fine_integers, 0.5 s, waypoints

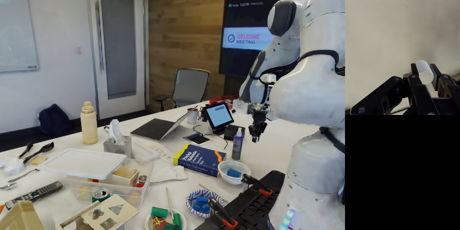R 494 376 154, -1 -2 -100, -100 10 1, 23. Camera -559 -98 652, 64 69 -33, 74 -67 3
49399,37592,15387,20982,-23105,26,2253

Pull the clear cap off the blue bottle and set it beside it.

49641,36279,7114,21083,-23284,11,5
